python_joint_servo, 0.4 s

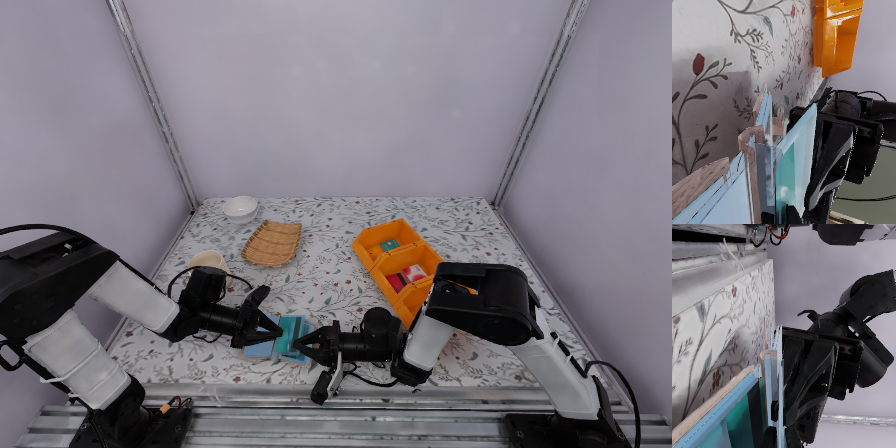R joints 67 134 49 79 -19 -91, 148 101 61, 6 99 -9, 1 9 100, 3. L joints -25 94 17 32 60 -51, 177 155 60, -5 -93 -35, -1 -35 94, 5. Camera -169 8 666, 77 2 -64, 2 -100 -1
right.servo_j([1.174, 2.342, 0.863, 1.386, -0.339, -1.584])
right.gripper.move(0.003)
left.servo_j([-0.434, 1.636, 0.296, 0.564, 1.048, -0.890])
left.gripper.move(0.005)

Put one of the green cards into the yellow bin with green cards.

right.servo_j([1.171, 2.345, 0.869, 1.393, -0.356, -1.590])
right.gripper.move(0.000)
left.servo_j([-0.390, 1.612, 0.297, 0.471, 1.076, -0.823])
left.gripper.move(0.000)
